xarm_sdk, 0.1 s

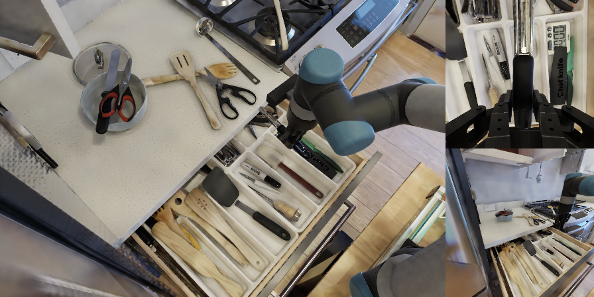R 417 -70 68, 0 0 -100, -11 -99 0, 23. Camera 260 363 865, 31 -33 -89, -73 -68 0
arm.set_servo_cartesian([417.4, -70.0, 68.2, -179.9, 0.0, -6.3])
arm.set_gripper_position(233)

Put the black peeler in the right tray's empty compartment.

arm.set_servo_cartesian([367.0, -87.0, 29.2, -180.0, -0.1, 0.8])
arm.set_gripper_position(0)
